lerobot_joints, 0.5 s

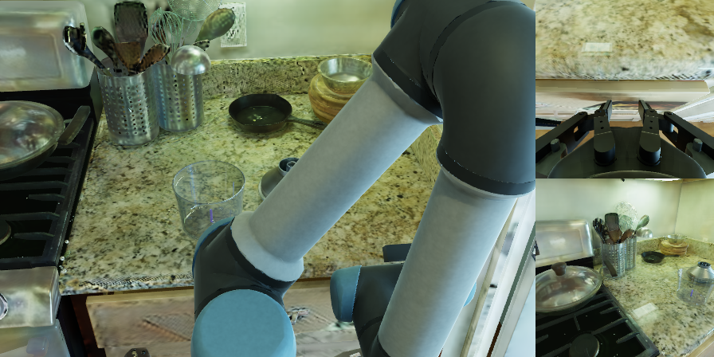R joints -267 -54 152 -189 -53 -89, 301 -277 -65, 61 3 -79, 5 -100 0, 42. Camera -421 -6 763, 80 -4 -60, -5 -100 0
{"j1.pos": -266.7, "j2.pos": -54.2, "j3.pos": 152.4, "j4.pos": -188.6, "j5.pos": -52.6, "j6.pos": -89.2, "grip.pos": 50}

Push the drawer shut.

{"j1.pos": -264.4, "j2.pos": -52.6, "j3.pos": 151.3, "j4.pos": -191.0, "j5.pos": -51.6, "j6.pos": -86.4, "grip.pos": 50}
